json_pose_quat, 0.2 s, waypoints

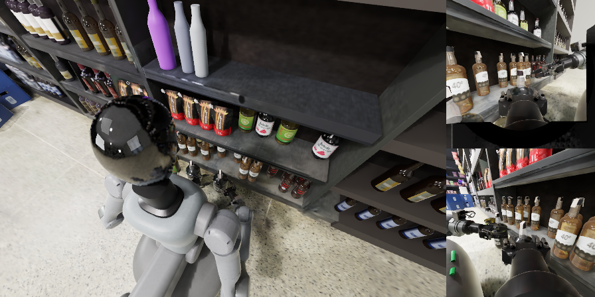R 377 -45 258, 61 73 -31, 77 -64 0, 61. L 368 63 224, 71 -69 -16, -69 -72 0, 60. Camera -107 -260 1367, 54 25 -80, 42 -91 0
{"right": {"position": [0.377, -0.045, 0.258], "rotation": [0.249, -0.733, -0.341, -0.533], "gripper": 0.061}, "left": {"position": [0.368, 0.063, 0.224], "rotation": [0.244, 0.705, -0.284, 0.602], "gripper": 0.060}}

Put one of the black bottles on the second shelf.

{"right": {"position": [0.390, -0.031, 0.250], "gripper": 0.060}, "left": {"position": [0.383, 0.046, 0.218], "rotation": [0.243, 0.706, -0.284, 0.602]}}
